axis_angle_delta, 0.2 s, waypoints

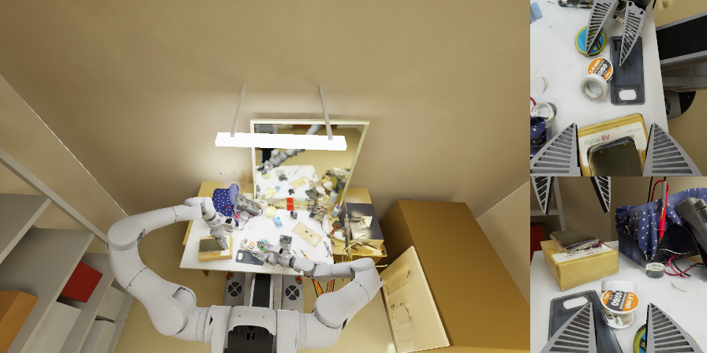R 448 45 36, 42 84 -34, 90 -45 0, 64. L 441 189 152, -2 -23 -97, -100 10 0, 87. Camera -96 -50 1313, 65 4 -76, 5 -100 -1

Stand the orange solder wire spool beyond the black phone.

right position: 0.5 1.2 -1.0; rotation: 0.20 0.92 -0.33 0.3; gripper: 6.3
left position: 0.0 0.0 0.1; gripper: 8.8
